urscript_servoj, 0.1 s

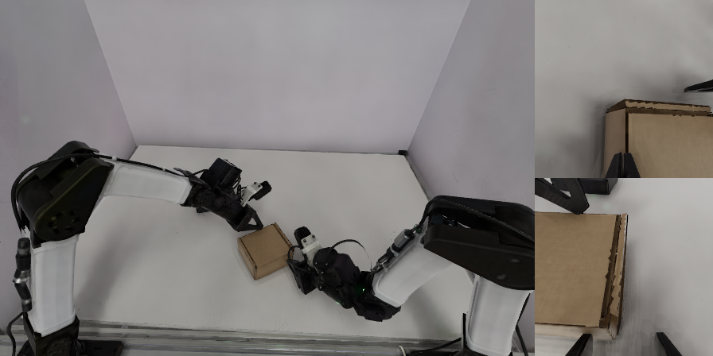R joints 64 108 28 48 27 16, 242 -79 33, 74 48 -48, 55 -84 1, 43. L joints -41 114 72 -12 27 1, 319 29 72, 11 -68 -73, -80 -49 34, 0. Camera -172 1 675, 75 1 -66, 2 -100 1
servoj([1.1182, 1.8881, 0.4936, 0.8315, 0.4694, 0.2710]) # right
rq_move(131) # right
servoj([-0.7076, 1.9980, 1.2602, -0.2044, 0.4651, 0.0234]) # left
rq_move(255) # left

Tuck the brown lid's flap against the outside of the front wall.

servoj([1.1176, 1.8984, 0.4945, 0.8428, 0.4660, 0.2682]) # right
rq_move(130) # right
